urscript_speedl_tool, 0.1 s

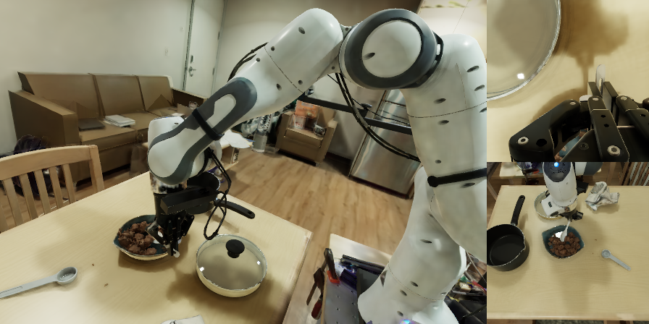R -87 507 506, 20 96 -21, -72 -1 -70, 10. Camera 572, 8 40 91, 98 -20 0

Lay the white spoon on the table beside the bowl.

speedl(in_tool([0.051, 0.071, -0.070, 0.10, -0.13, -0.27]), a=5)
rq_move(255)
